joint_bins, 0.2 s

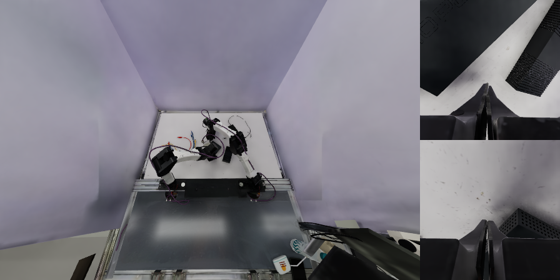R joints 37 141 125 -64 1 49, 383 19 31, 16 10 -98, -19 -97 -13, 0. L joints -58 97 54 -16 -9 -75, 208 -31 44, 42 -35 -84, 23 -85 47, 0. Camera -171 11 954, 52 0 -86, -1 -100 -1

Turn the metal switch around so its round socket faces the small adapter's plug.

128 128 125 131 128 128 0 127 130 127 130 127 127 0
